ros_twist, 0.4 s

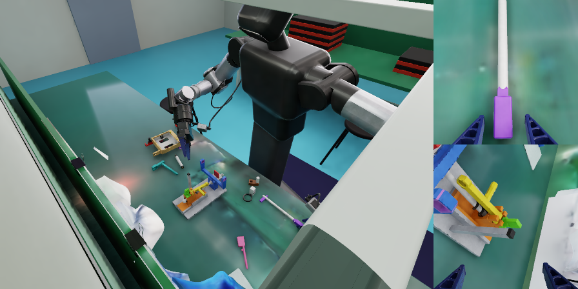R 378 -76 169, 24 81 -53, 37 43 82, 69. L 97 364 19, 12 -69 -71, -98 -18 1, 38. Camera 644 618 871, -39 -65 -65, -86 51 0

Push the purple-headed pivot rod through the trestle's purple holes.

right_twist: {linear: {x: 0.000, y: 0.000, z: 0.000}, angular: {x: 0.00, y: 0.00, z: 0.00}}
right_gripper: {position: 0.070}
left_twist: {linear: {x: 0.003, y: -0.008, z: -0.016}, angular: {x: 0.01, y: -0.02, z: -0.01}}
left_gripper: {position: 0.000}
